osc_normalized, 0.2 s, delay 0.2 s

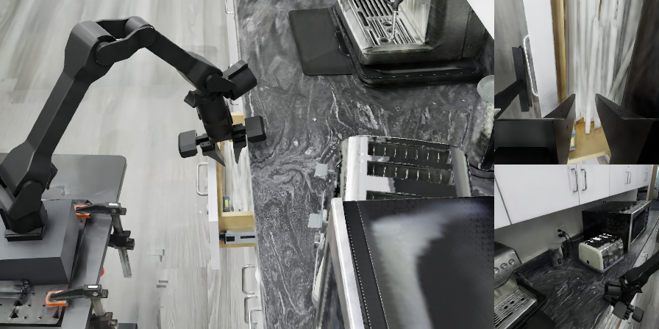R 377 238 -49, 22 2 -98, 98 2 22, 24. Camera 355 -771 864, 4 74 -68, 100 -6 0

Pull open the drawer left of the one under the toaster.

[-0.044, -0.001, -0.001, 0.000, 0.000, 0.000, 0.44]
